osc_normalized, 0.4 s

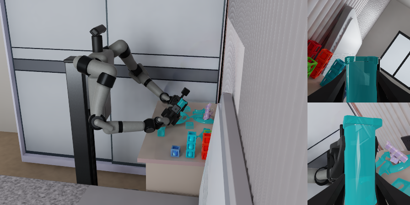R 443 22 162, 42 88 21, 80 -25 -55, 38. L 472 35 201, 24 -90 36, -83 0 55, 39. Camera 480 -1755 855, -9 93 -34, 100 10 0

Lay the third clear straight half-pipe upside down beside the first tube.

[0.000, 0.000, 0.000, 0.004, 0.000, 0.001, -0.33, -0.008, -0.008, -0.007, 0.000, 0.000, 0.000, 0.25]
